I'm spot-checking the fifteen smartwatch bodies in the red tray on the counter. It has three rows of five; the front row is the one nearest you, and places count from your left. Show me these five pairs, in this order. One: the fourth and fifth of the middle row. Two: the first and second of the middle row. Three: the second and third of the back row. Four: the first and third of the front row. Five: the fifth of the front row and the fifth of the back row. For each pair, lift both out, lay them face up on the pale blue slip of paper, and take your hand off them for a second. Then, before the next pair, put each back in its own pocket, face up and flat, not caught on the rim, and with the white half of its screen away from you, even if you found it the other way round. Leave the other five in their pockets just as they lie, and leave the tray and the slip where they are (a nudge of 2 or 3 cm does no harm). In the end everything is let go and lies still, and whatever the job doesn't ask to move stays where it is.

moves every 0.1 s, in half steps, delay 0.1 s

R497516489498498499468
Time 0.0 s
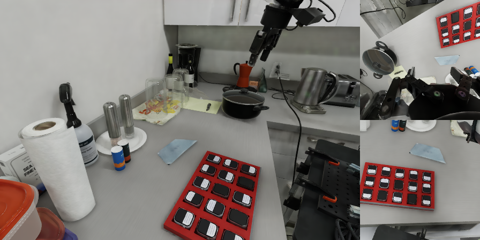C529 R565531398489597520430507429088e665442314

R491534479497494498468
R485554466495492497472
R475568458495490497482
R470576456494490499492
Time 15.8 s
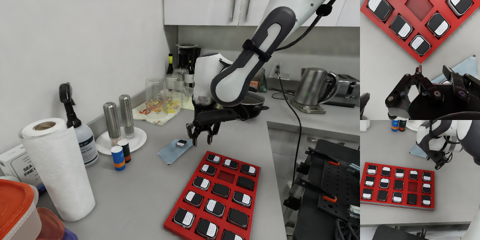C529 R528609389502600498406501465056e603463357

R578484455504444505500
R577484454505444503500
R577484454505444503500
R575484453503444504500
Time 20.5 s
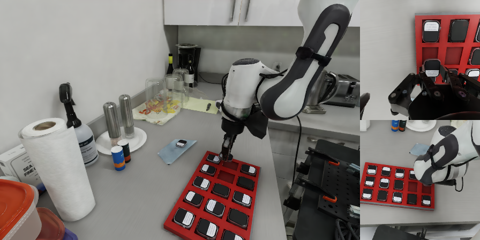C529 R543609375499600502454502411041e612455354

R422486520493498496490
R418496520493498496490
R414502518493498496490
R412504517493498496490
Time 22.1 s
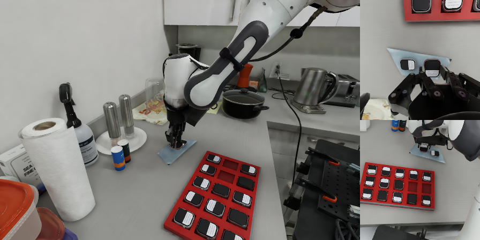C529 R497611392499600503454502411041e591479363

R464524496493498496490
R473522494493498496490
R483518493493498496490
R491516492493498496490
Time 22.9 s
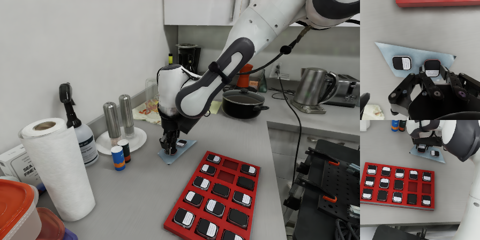C529 R493619392500600502454502411041e587487364

R494506490494496499490
R493504492494496499490
R495500493
R494498494
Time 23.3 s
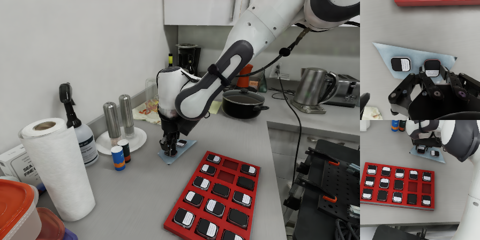C529 R493621392500600502454502411041e587488364

R494498494
R494498494
R494498494
R494498494
R495498493
R497498494
R498498495
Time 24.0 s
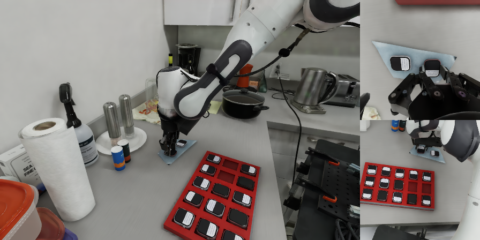C529 R493621392500600500455500411041e586489364

R498498495
R501498494
R500498496
R502498497
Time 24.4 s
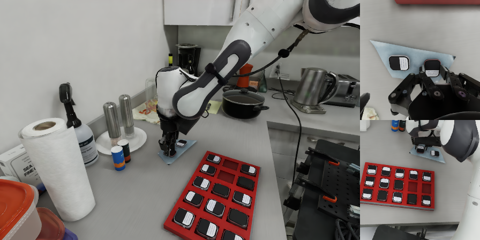C529 R492621391500600500455500411041e586489364

hold
hold
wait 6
R502498501500502500515
R502498501500502500515
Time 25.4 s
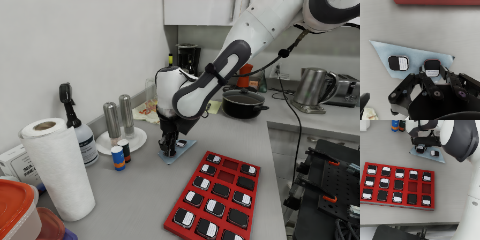C529 R492621391500600499455500410041e586489364

R502498501500502500515
R502498501500502500508
R502488501
R502480501
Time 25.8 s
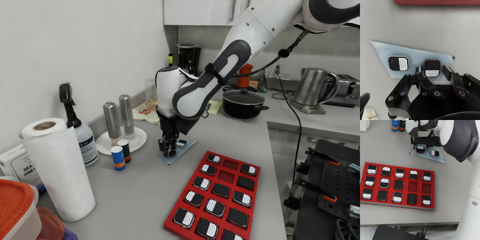C529 R492621391500600499455500411056e586489364

R502460501
R503442499
R504426497
R506416497
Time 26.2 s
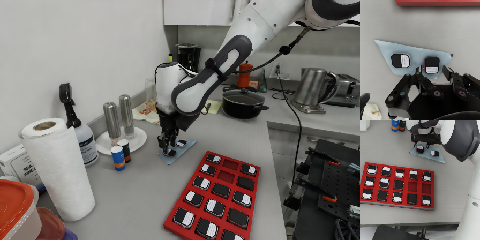C529 R492616392500600500455500411056e587487363

R509422492
R514430492
R515456490498466499500
R517478491498434499500
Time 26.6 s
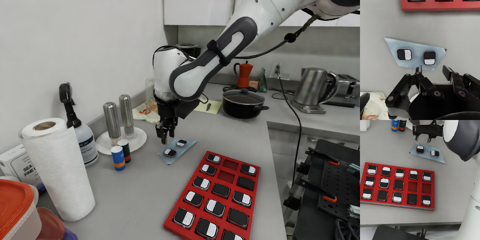C529 R490604392500600500457500410056e590481362

R516494493498408499500
R516502500500396500500
R514502503502392501500
R510502503502390501500
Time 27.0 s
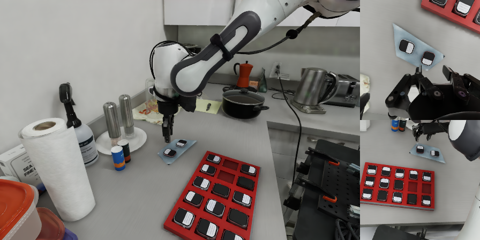C529 R491603391501600499496499400056e592480364

R518504517502404501500
R525506530502418501500
R535514545501430503500
R541520553501434503500
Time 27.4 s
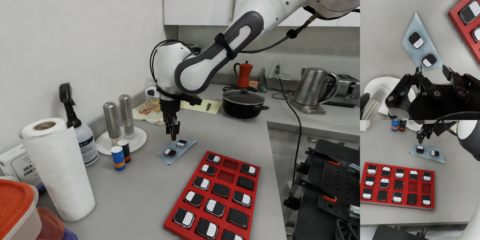C529 R495602394502600499544499410056e595480368

R540530555501436503500
R538538551500438504500
R530548544502438505500
R521554540501440507500
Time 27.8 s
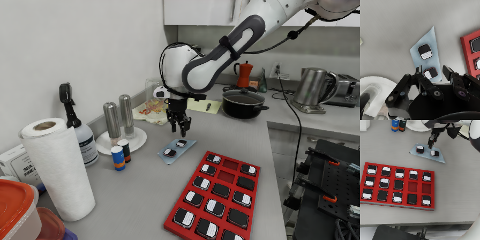C529 R502606403504600499568497427056e598480374

R510544524501454507500
R504542518500454509500
R500538516500452509500
R497532514502460508500
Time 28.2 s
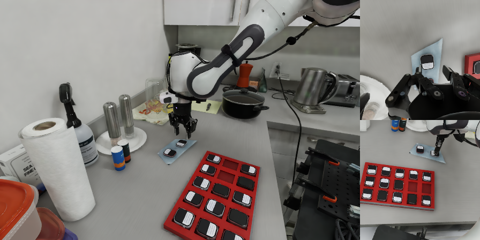C529 R506611407504600499581496442056e599483377

R492532509502472508500
R488532505502482508500
R484532500501488507500
R484526500502492508500
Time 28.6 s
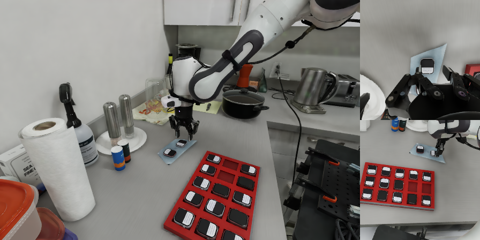C529 R507616408504600499587496452056e599485379

R482524504502492508500
R481524505502494508500
R482526508502494508500
R482526508502494508500
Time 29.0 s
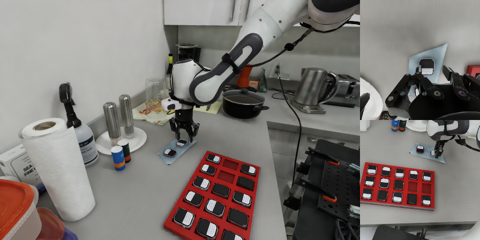C529 R507618407504600498588496452056e599486379

R481524510504494509500
R480520512504494509500
R481516513504494509500
R481512513505494507500
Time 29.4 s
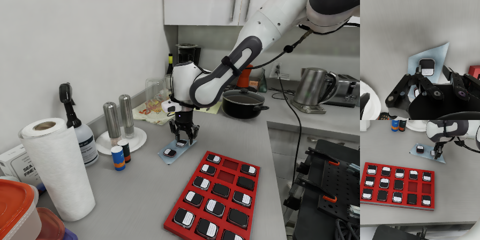C529 R507620407504600498588496452056e598487380

R483510514505494507500
R481510513503494506500
R481510513503496506500
R485510510503496506500
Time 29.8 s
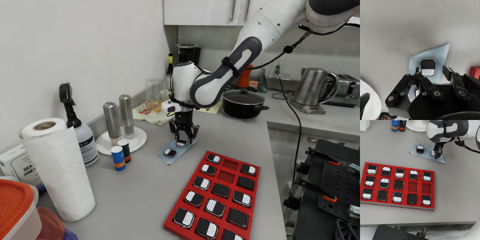C529 R506620407503600499588497453056e598488380

R489508508
R495504504
hold
hold
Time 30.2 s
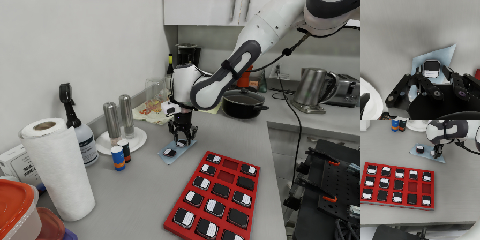C529 R505621408500600500589500454056e598489381

hold
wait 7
R501500498498500499460
R500502500498500499460
R500502500498500499460
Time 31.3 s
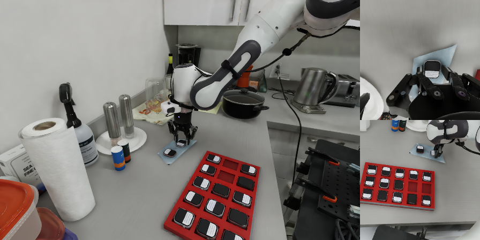C529 R505621409500600500589500454042e598489381

R500502500498500499460
R500502500498500499460
R500502500498500499460
R500492500
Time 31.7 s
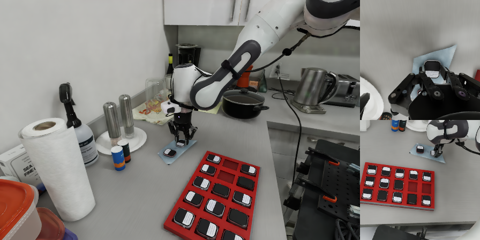C529 R505621409500600500589500455041e598489381

R500482500
R500460500
R503442499
R515434486499518497490
R526432474499534497490
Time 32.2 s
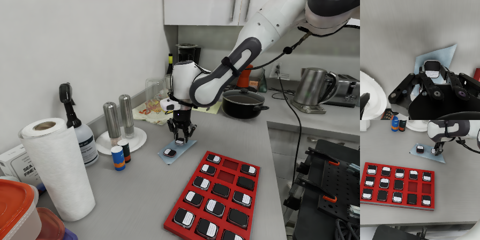C529 R503616410499600500589501454041e599487380

R545440452499548497490
R560446435498554495490
R571460423500558496490
R571470418501560498490
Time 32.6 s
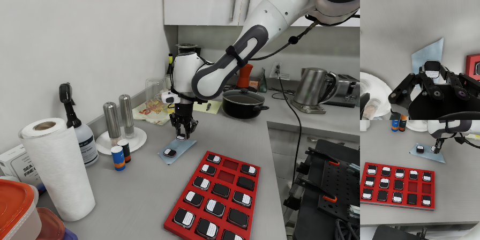C529 R507610404500600499576499435041e602480377

R574480418503560499490
R578486422503562499490
R578486427503562499490
R576484430503562499490
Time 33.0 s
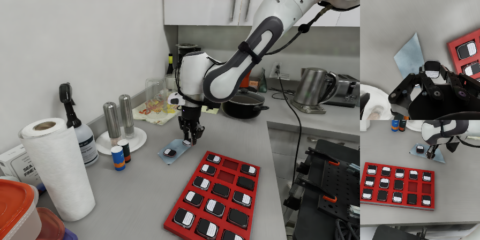C529 R515609392500600498555498417041e604472372

R575482432504562500490
R575482432504562500490
R575482432504562500490
R573482431504562500490
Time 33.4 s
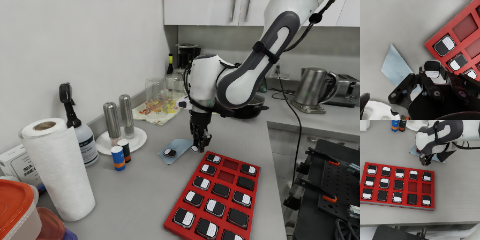C529 R523609381501600498530498405041e606465366

R572482433504562500490
R572480433504562500490
R572480433504562500490
R571482435504564500490
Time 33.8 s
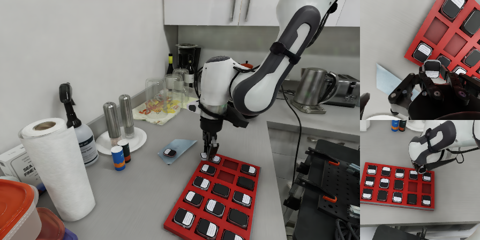C529 R529610372501600498506498400041e607461360

R569488438503562502490
R564496444503558502490
R553496459503548502490
R545502468503544502490
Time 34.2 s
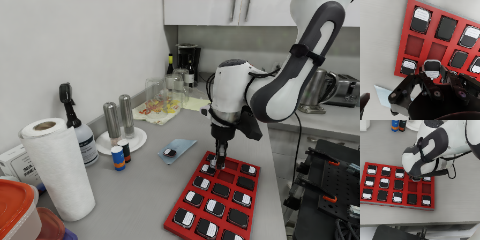C529 R538611361501600498477499403041e608457353

R536504477503542502490
R531504481503540502490
R527500485503534502490
R518502492503524502490
